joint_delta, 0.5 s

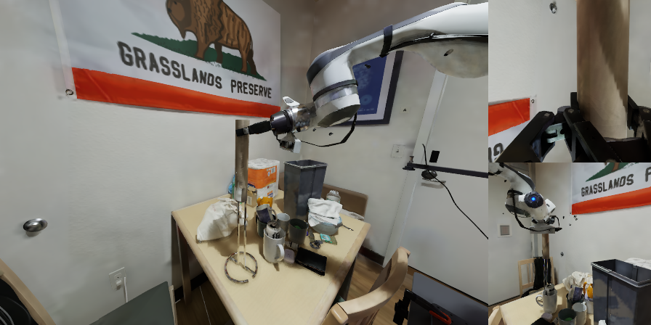R joints -3 -5 20 -114 93 142 -104, 640 297 531, 55 80 -24, -83 56 0, 47. Camera 259 574 533, 77 -60 -21, -62 -79 1

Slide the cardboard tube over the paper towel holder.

R500498499491498500501499
